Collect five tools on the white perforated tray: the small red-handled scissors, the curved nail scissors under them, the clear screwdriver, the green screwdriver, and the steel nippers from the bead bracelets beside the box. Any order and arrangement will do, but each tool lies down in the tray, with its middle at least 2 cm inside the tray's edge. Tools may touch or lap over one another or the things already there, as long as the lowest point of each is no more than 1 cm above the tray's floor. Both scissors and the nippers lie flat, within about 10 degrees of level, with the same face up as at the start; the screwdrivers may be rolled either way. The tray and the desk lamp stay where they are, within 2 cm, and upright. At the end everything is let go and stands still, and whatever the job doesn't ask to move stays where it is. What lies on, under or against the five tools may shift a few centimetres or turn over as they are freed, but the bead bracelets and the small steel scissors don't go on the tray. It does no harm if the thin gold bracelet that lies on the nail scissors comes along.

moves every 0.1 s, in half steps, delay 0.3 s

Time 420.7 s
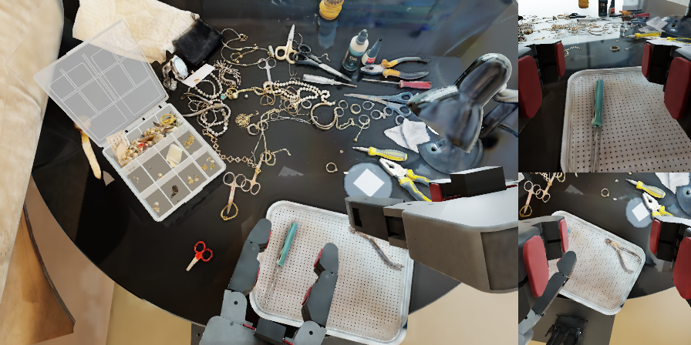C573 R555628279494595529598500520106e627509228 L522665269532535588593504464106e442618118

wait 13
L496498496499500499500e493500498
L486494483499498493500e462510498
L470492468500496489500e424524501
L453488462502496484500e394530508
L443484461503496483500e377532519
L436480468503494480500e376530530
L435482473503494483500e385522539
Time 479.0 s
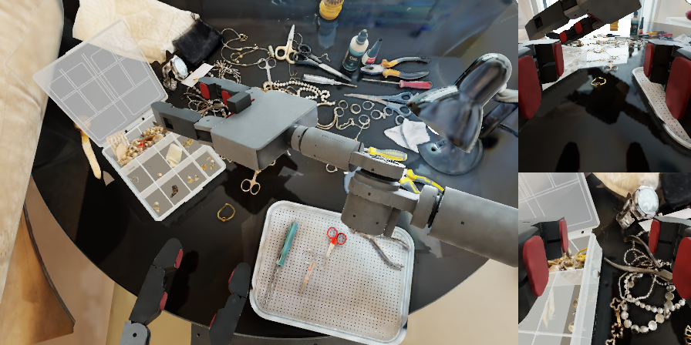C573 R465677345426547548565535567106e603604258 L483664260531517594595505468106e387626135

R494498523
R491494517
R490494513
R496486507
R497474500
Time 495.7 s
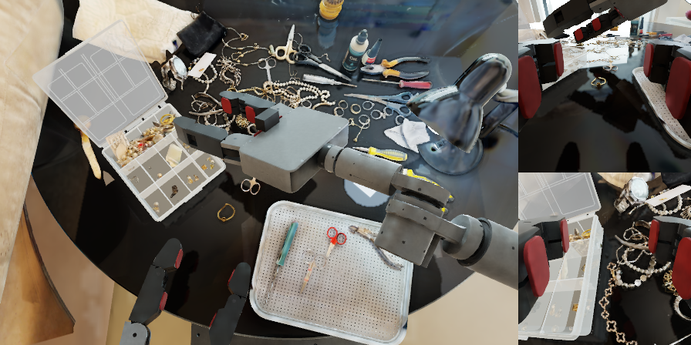C573 R477673335426547548566536566106e620625250 L483664260531517594595505468106e387626135

R500506500
R499504499
R500504500
R500504500
R500506500
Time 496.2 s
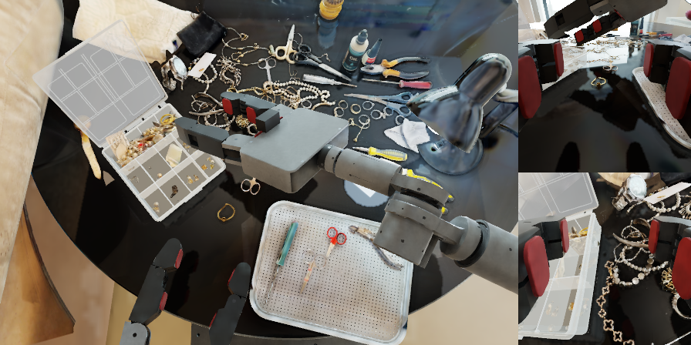C573 R478674335426547548566536566106e620626249 L483664260531517594595505468106e387626135

R500506500
R500506500
R500506500
R500506500
R500500500
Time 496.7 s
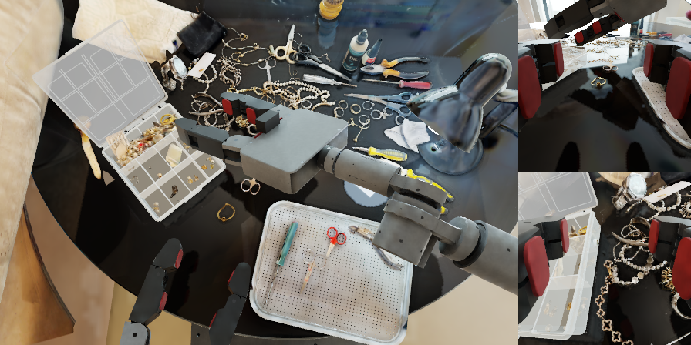C573 R477675335426547548566536566106e620627248 L483664260531517594595505468106e387626135

R500500500
hold
hold
R496500501
R489496503
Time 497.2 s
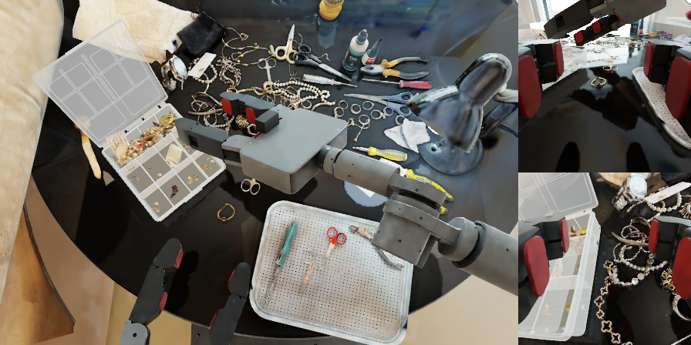C573 R477675336426547548566535567106e619627248 L483664260531517594595505468106e387626135

R482498504
R474500505
R476500504
R479498504
R490486501
R500474500
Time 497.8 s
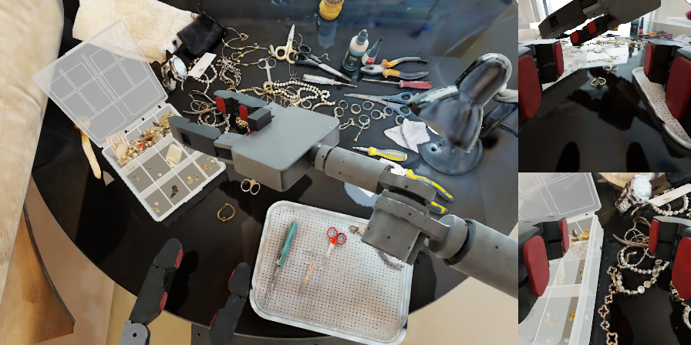C573 R473675337426547548566535567106e615625249 L483664260531517594595505468106e387626135

R504480513506498497500
R504490524511498497500
R505492526513498496500
R505492526513496496500
R502494517509498497500
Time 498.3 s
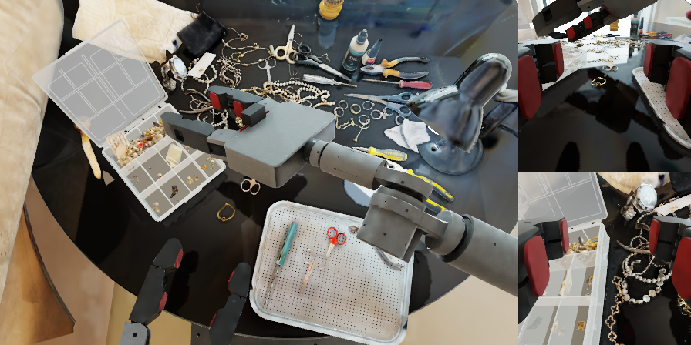C573 R471672338426546548565534568106e613624250 L483664260531517594595505468106e387626135

R501496516507498499500
R505500523509498497500
R504500524509498497500
R504500521507498499500e501482513
R501496518507498499500e503480514
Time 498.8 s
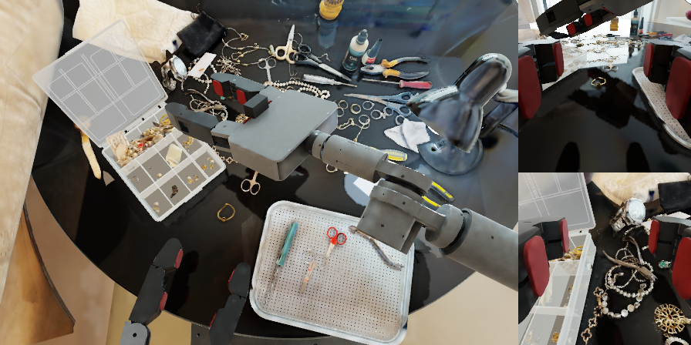C573 R473672344426544551565526571106e614622251 L483664260531517594595505468106e387626135

R502498517506498497500
R503500514506498497500
R501498513507500499500
R501498513
R500500508e500488508
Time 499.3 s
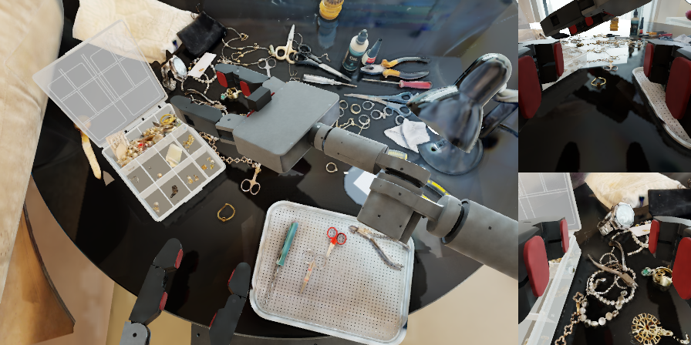C573 R475672349427543553565521573106e614619253 L483664260531517594595505468106e387626135

R501502507504498499500e501490507
R500500508507498499500
R501502507506498497500
R501500507506498497500
R500502506
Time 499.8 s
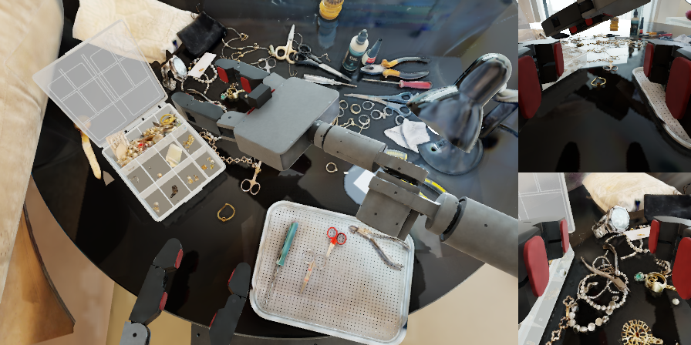C573 R475672352427541554564516575106e613617254 L483664260531517594595505468106e387626135

R500502506504498499500
R500502506
R500500506504500499500
R500500503
R500500503504498499500
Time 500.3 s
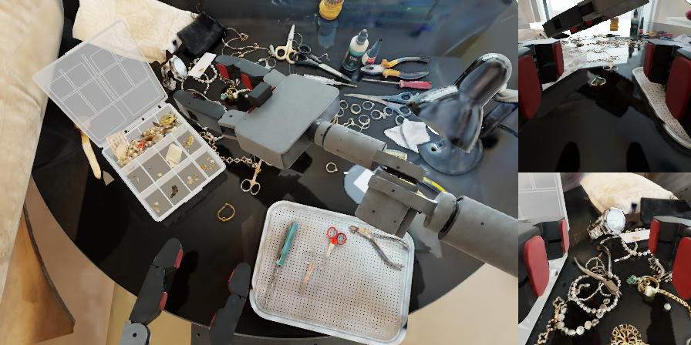C573 R475673354427541555564512576106e612617254 L483664260531517594595505468106e387626135

R501502504
R501502504503500500500
R498500504504500499500
R498500504
R500496503509498497500
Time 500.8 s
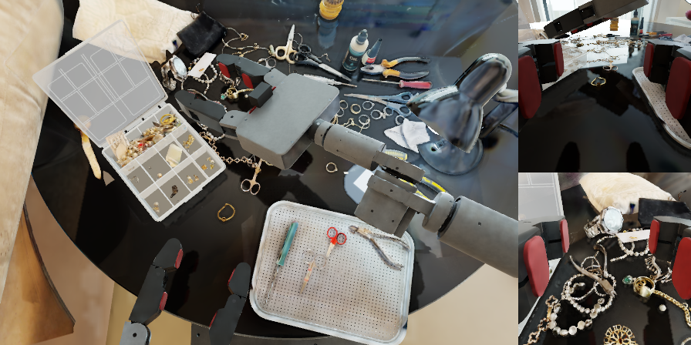C573 R476674355427540556563509577106e612618254 L483664260531517594595505468106e387626135

R501494504516496496500
R501496504511496497500
hold
hold
hold
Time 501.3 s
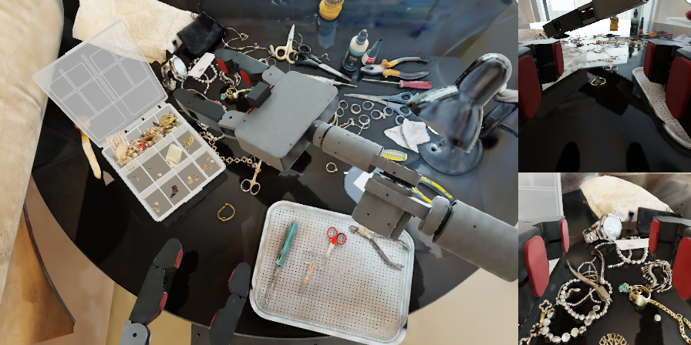C573 R475672355426536557562502579106e611620252 L483664260531517594595505468106e387626135

hold
R500504500497502500464
R500510500496502498464
R497512500494502497483
R496514498494502497481
R494518500496502498481
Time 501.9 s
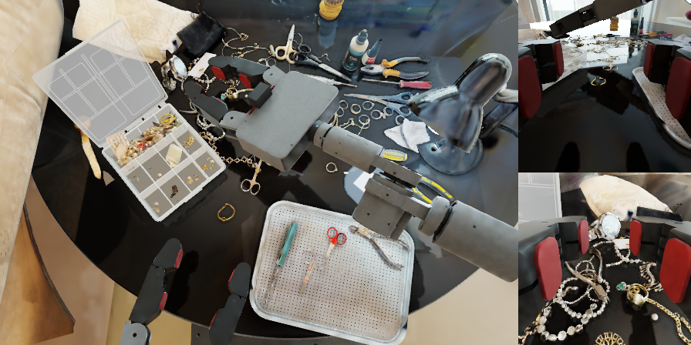C573 R476673356427537557562502578065e611620252 L483664260531517594595505468106e387626135

R493522501496502498480
R489522500497500500510
R489526497
R493514498
R493514498
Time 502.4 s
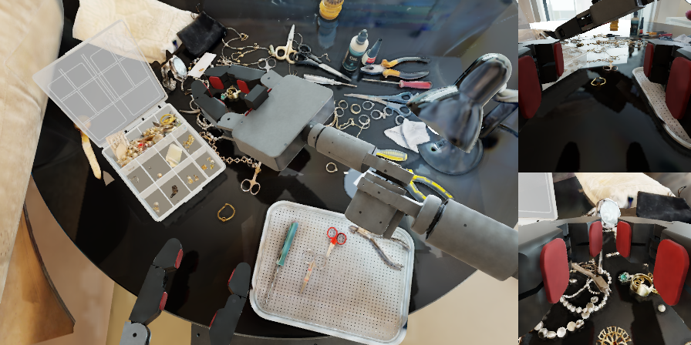C573 R475679356429541557564505577026e607618252 L483664260531517594595505468106e387626135

R492518500
R494514500
R497510500500500500507
R499504499
R500502500500500500496
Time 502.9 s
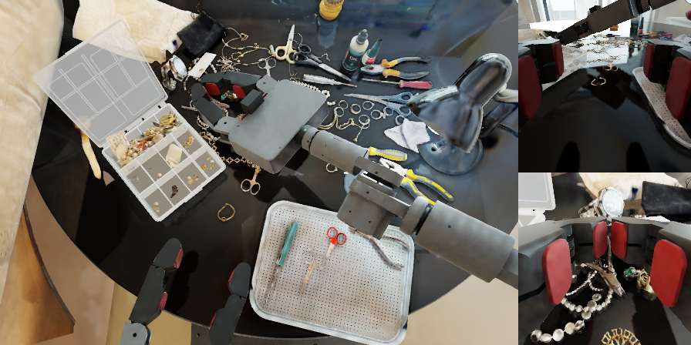C573 R473683356428541557564505577011e602617251 L483664260531517594595505468106e387626135

R500506500500500500483
R500504500
hold
hold
hold
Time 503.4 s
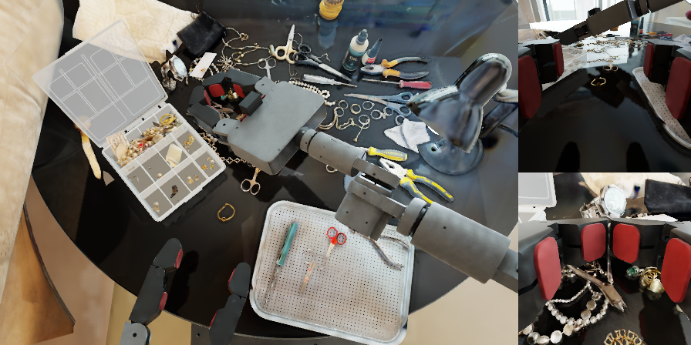C573 R472685356428541557564505577002e601617251 L483664260531517594595505468106e387626135

hold
R500492500
R500486500
R501484501
R501478501
R501472501
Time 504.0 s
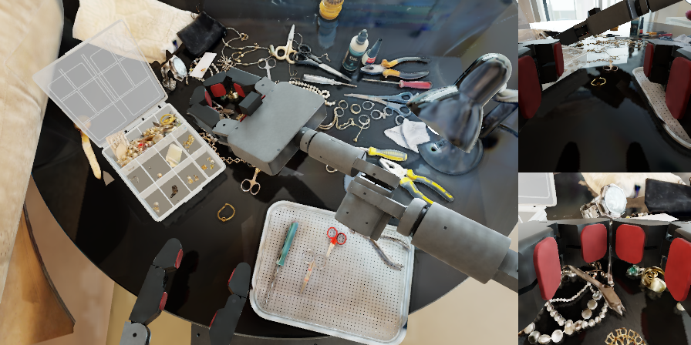C573 R472684356428541556563505577002e601617251 L483664260531517594595505468106e387626135

R501470501
R501466501
R503464503
R501480501
R501496501
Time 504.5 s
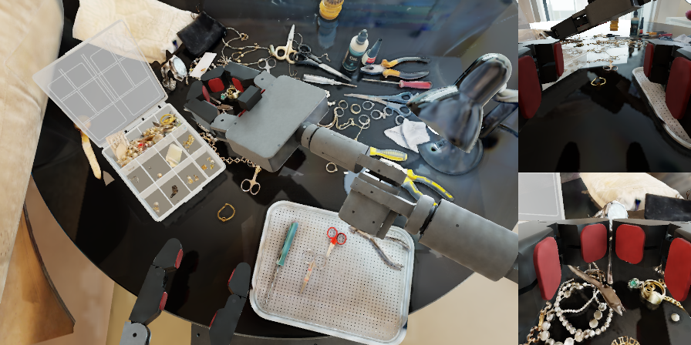C573 R472677355428541556563505577002e605617252 L483664260531517594595505468106e387626135

hold
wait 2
R503500497e506502500
R511496492e523506503
R524492485503496500499e544510505
R536488477503494500499e564512506
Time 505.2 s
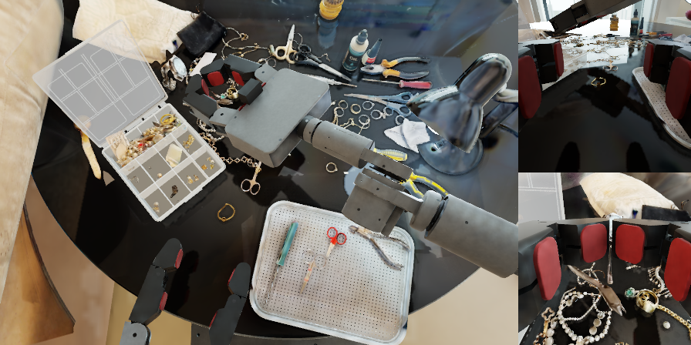C573 R472673356428541556563505577002e608616254 L483664260531517594595505468106e387626135

R543486464503492500499e578512503
R552488453503492500499e588512499
R555484439503490500499e595510495
R559484435503492500499e595506489
R558482428503492500499e594502485
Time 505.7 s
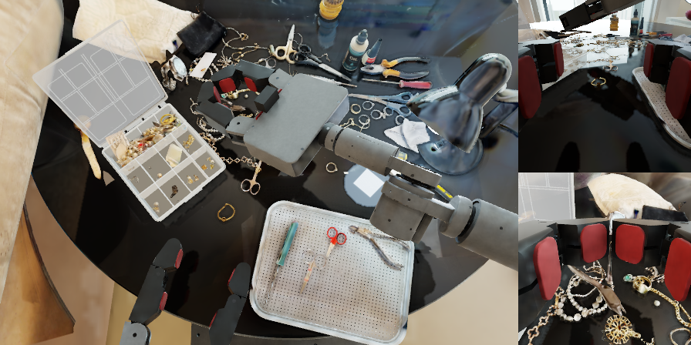C573 R479669349425539553559503581002e622618254 L483664260531517594595505468106e387626135

R557486432501492499499e584498483
R547486439501494499499e570496483
R535488450500496500499e553494486
R523494472e533496491
R510500490e513498496
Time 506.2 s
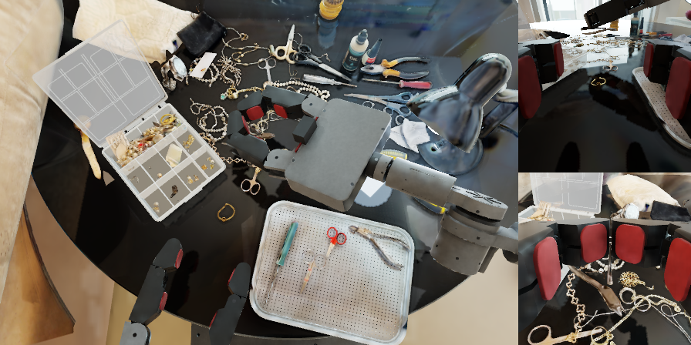C573 R493665330421538548552502585002e644619252 L483664260531517594595505468106e387626135

hold
hold
hold
hold
R506504489501496499499e513494499
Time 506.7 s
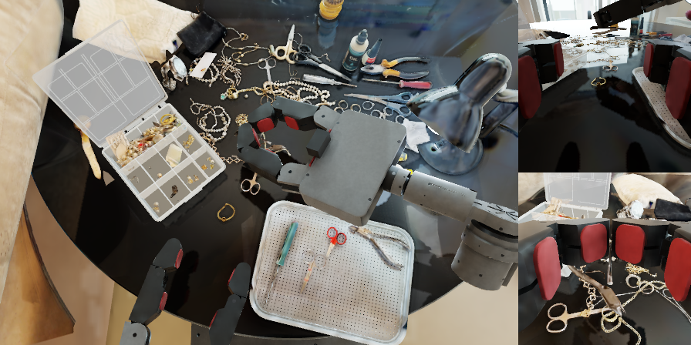C573 R497664324420538547551502586002e652618249 L483664260531517594595505468106e387626135

R526518455506486494499e543478495
R554534415509474492499e578458489
R583544379509468492499e604438475
R613544355504468493499e618424459
R625528344499470496499e616416444
R623508346493476501499e605414433
R607484366491484508499e586422431
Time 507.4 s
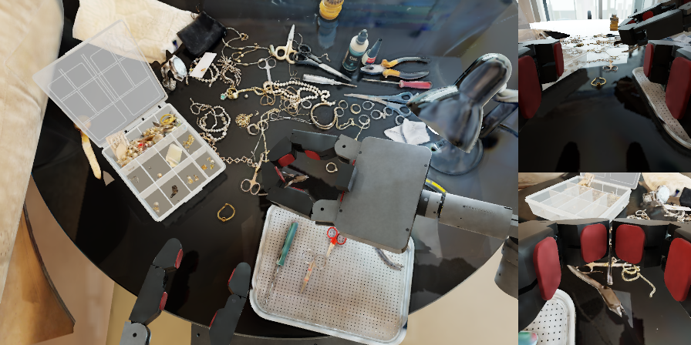C573 R508670307415540535536495593002e665611247 L483664260531517594595505468106e387626135

R580472401491492508499e561440439
R548478446494498506499e536464460
R519492482e513486485
R504500499
hold
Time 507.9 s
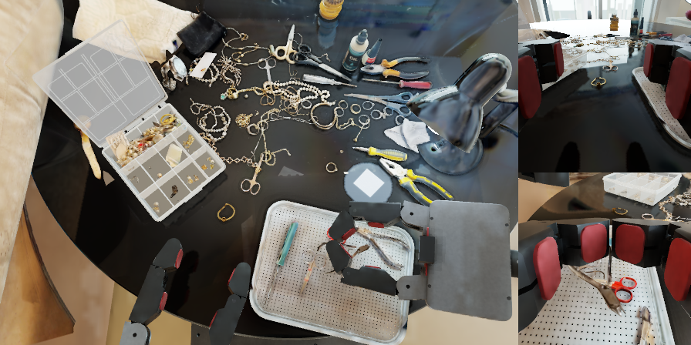C573 R537671269409539516517501598002e690590231 L483664260531517594595505468106e387626135

hold
hold
R516504476500496500499e506488494
R551512426501486499499e519460482
R579512388500478500499e523444472
R568508404499482501499e519456474
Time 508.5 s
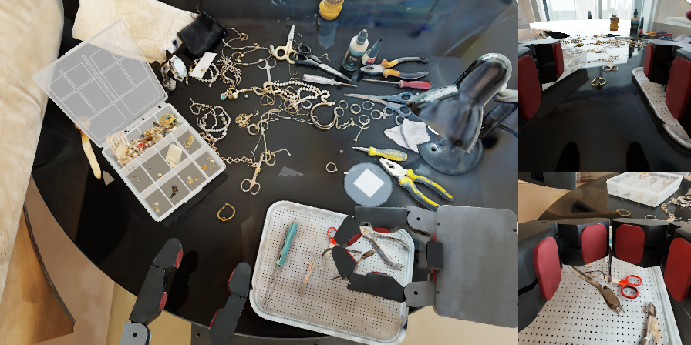C573 R539670266409538515516501599002e692588229 L483664260531517594595505468106e387626135

R532500458500492500499e507480487
R507500493
hold
hold
hold
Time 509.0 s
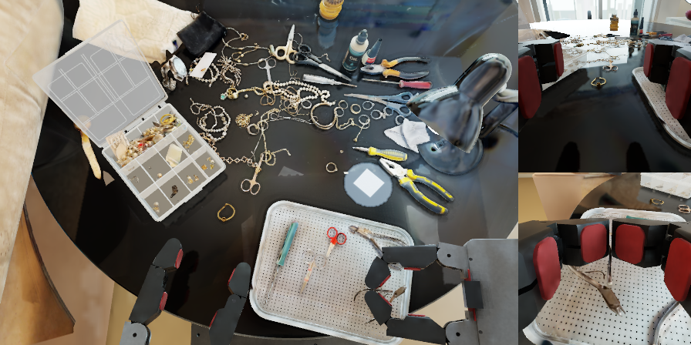C573 R552672248408538504504501600002e696580224 L483664260531517594595505468106e387626135

R499512501
R499524501
R500528500
R500518500
R499518499
R499524499500502500499
R500524500
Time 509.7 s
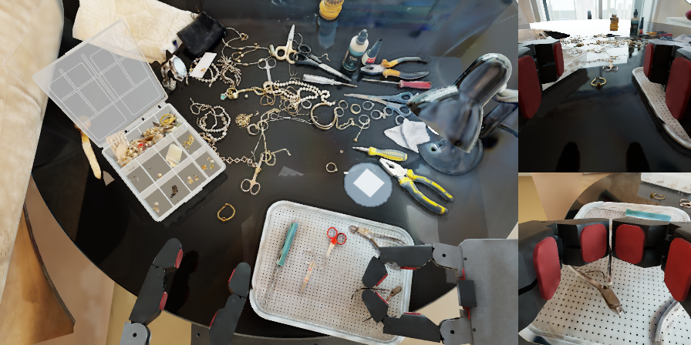C573 R552676249408538504504501600002e695582226 L483664260531517594595505468106e387626135

R500520500
R499516499
R500504500500500500540
R500496500500500500540
R501490501500500500540
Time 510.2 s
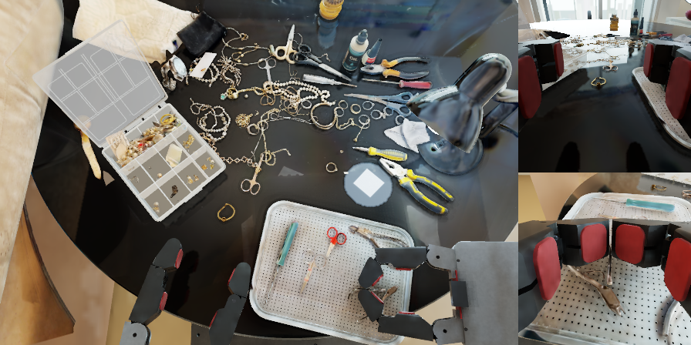C573 R552681249408538505505501600002e694586226 L483664260531517594595505468106e387626135

R501488501500500500540
R500480500500500500540
R500472500500500500529
R501464501500500500524
R501456501500500500506
